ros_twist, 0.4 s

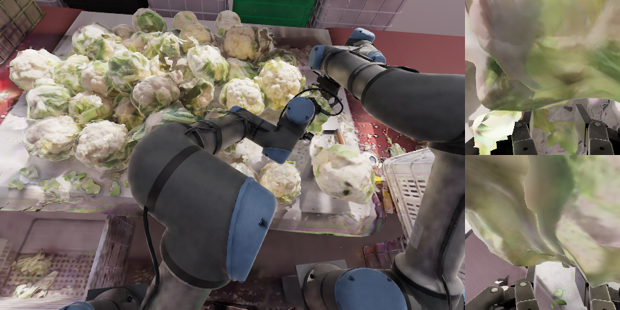R 679 -462 39, -20 24 -95, 77 64 0, 40. L 553 -334 39, 35 -31 -89, -67 -74 -1, 44. Camera 76 5 760, 48 -9 -87, -10 -99 4

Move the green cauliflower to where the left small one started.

right_twist: {linear: {x: -0.012, y: 0.014, z: 0.012}, angular: {x: 0.00, y: 0.00, z: 0.00}}
right_gripper: {position: 0.040}
left_twist: {linear: {x: 0.016, y: -0.014, z: 0.011}, angular: {x: 0.00, y: 0.00, z: 0.00}}
left_gripper: {position: 0.044}
